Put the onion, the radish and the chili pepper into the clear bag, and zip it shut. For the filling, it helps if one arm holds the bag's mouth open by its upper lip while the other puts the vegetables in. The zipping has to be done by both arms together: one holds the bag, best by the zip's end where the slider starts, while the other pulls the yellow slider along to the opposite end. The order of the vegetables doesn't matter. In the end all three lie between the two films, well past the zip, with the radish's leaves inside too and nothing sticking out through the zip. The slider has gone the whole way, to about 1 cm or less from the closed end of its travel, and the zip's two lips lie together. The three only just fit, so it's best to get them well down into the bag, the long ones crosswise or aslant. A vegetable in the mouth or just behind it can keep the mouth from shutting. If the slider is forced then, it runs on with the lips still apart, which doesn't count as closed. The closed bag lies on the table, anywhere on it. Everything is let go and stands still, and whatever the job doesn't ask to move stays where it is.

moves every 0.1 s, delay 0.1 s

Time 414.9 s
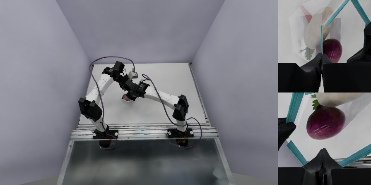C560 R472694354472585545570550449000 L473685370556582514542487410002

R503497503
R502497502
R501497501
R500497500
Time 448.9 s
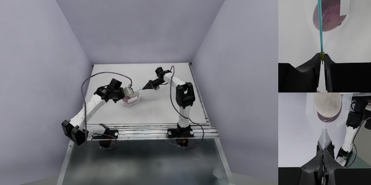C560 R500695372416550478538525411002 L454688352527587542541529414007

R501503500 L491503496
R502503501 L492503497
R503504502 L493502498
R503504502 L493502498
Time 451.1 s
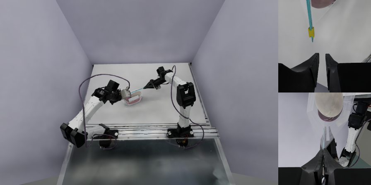C560 R502695374416551481535525410002 L448690348521590539539529413013

R494502494 L515496509504501494500
R495502494 L513496508503500494512
R497502497 L511497506502500495512
R500502499 L508499503500500496509
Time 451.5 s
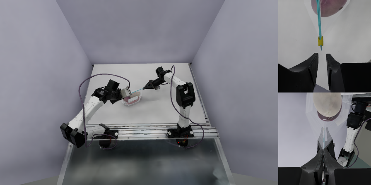C560 R501696372417551479537525410002 L450689350523588542540531414020

L505500501
L503501500
hold
L508500503
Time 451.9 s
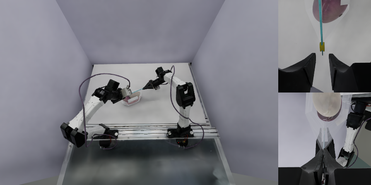C560 R501696372417551479537524411002 L451689351526587542541530414024

L515499507
L522498511
L524496514
L522494516503498500500
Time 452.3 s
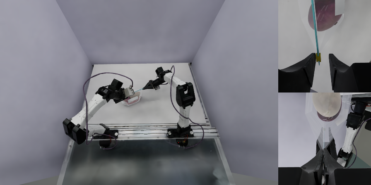C560 R501696372417551479537525411002 L457691352527588539539527412024

L521494516504497501500
L513493514504497501488
L505493510504497501488
L498493507504497501491
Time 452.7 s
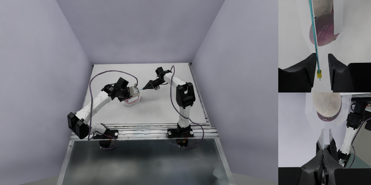C560 R501696372417551479538525411002 L464691355527588539539527412018

L496493505503498501500
L497493505503498501500
L496493505503498501500
L496494504503498501487
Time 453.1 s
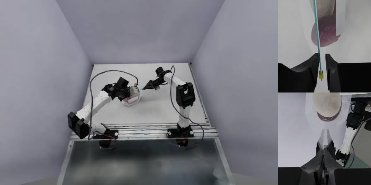C560 R501696372417551479538525411002 L464690355527588540540528413013

L497497502502499501487
L497499501501499501494
L498499500
L498499500
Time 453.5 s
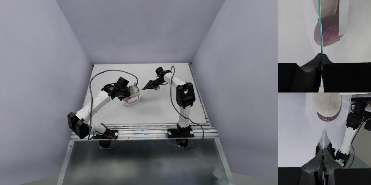C560 R501696372417551479538525411002 L464690356526587542541529414002

L498499500
L498499500
hold
R499500500500500500529
R500500500500500500529
R500500500500500500524
hold
L501499498
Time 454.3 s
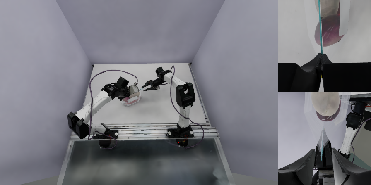C560 R501696372417551479538525411030 L463690356525587543542530414002

L502499498
L501500498
R512493505 L495499512494501497499
R524485509 L489499525490501495499
R523484509 L491500526490501495499
R530481510 L491508527487502496499
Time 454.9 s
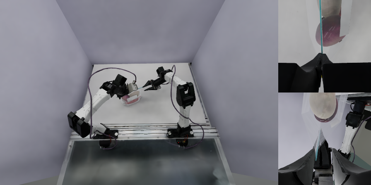C560 R504694373417551480537524410030 L461687361527587541543527414002

R533483503 L494513521485504496499
R531483501500497501500 L496511521485505494499
R521487498500497501500 L492516526484504493499
R511491497500497501500 L490521526483504493499
